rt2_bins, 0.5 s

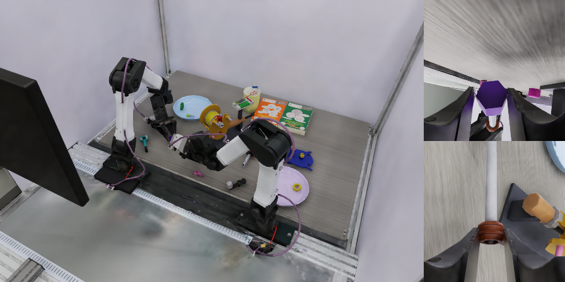R 159 66 90, 46 76 -45, 75 -7 66, 21. L 223 226 38, -32 -41 -86, 91 -38 -16, 27. Camera -623 -412 1006, 65 33 -69, 45 -89 0

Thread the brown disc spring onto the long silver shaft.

0 131 136 126 128 128 128 255 128 128 128 128 128 128 255
